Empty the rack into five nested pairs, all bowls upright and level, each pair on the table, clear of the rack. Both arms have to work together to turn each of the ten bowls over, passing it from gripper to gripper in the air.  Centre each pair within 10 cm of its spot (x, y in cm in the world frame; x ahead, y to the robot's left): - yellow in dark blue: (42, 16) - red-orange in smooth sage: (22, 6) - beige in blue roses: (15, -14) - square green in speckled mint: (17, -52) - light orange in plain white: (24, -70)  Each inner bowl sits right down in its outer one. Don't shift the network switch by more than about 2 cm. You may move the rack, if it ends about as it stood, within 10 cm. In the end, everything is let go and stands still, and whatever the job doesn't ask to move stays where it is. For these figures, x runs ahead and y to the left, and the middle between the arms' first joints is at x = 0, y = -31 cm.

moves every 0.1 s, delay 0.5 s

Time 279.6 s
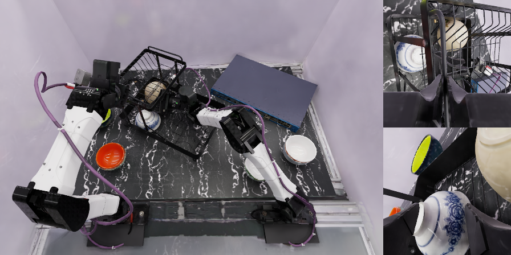C559 R447691391405511530526580554060 L436641368471565571541441570006

R493500501 L505526491489504501494
R490500502 L505526491489504501494
R489502503 L505526491489504501494
R489507501 L505526491489504501494
R489510499 L505526491489504501494
R489509498 L505526491489504501494
R489508499 L505526491489504501494
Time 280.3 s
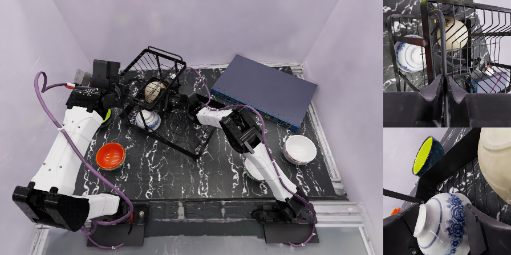C559 R447689391405510530525580555060 L436641368471565571541441570006

R492507498 L505526491489504501494
R493506496 L505526491489504501494
R494506494 L505526491489504501494
R494504493 L505526491489504501494
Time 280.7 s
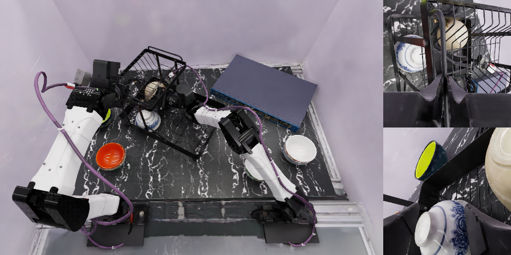C559 R444688392405509530525580555060 L436641368471565571541441570006

R495504494 L505526491489504501494
R496503492 L505526491489504501494
R495503490499501499500 L505526491489504501494
R495503489 L505526491489504501494
